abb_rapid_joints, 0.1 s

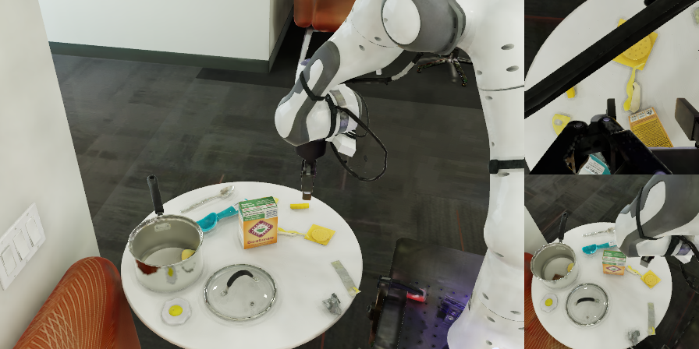R joints -23 27 -14 -127 12 154 -60, 435 -335 151, 0 -1 -100, -21 98 -1, 59. Camera 188 701 973, 27 -76 -59, -94 -33 0
MoveAbsJ [-23.0,27.4,-13.8,-126.9,12.4,153.7,-59.9], vmax, fine, tool0;
g_MoveTo 59.1;

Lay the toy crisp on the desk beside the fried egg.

MoveAbsJ [-13.5,25.0,-15.6,-122.8,3.3,143.4,-51.2], vmax, fine, tool0;
